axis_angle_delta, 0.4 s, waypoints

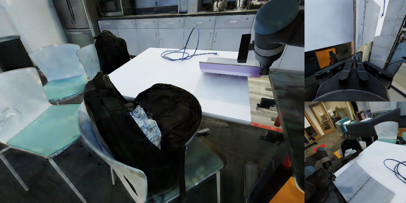R 246 -138 115, -20 -69 -69, 1 -71 70, 5. Camera 381 532 369, 40 -71 -57, -89 -44 -8

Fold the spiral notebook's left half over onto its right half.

position: 0.0 -1.3 2.1; rotation: 1.00 -0.01 -0.09 3.5; gripper: 0.0
